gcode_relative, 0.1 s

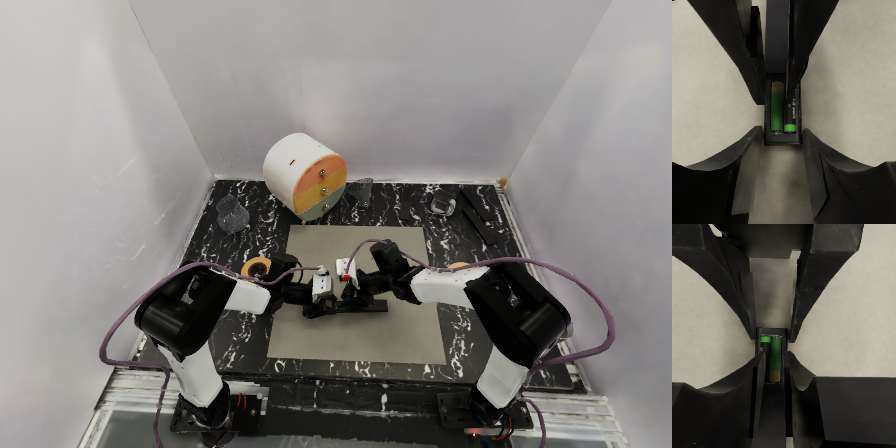R 264 7 52, 0 87 -50, 100 2 3, 16. L 258 37 23, 1 -91 -41, -100 0 -1, 33. Camera -81 8 817, 62 2 -78, -1 -100 -3

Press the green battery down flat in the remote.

T1 G91 G1 X-0.3 Y0.4 Z-0.6 A0.0 B0.0 C0.0 S16.1
T2 G91 G1 X0.0 Y0.0 Z0.0 A0.0 B0.0 C0.0 S18.0
